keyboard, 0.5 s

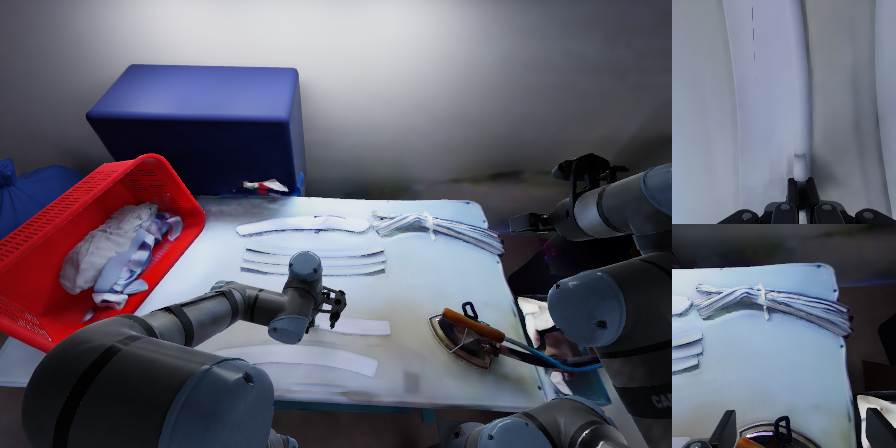R 418 529 410, 2 88 48, 100 0 -4, 88. L -65 933 370, -1 100 -3, -24 -3 -97, 8. Camera 953, 1 78 62, 100 -1 0

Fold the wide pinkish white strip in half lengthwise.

L> a1 r17 k18 q8 j3 x8
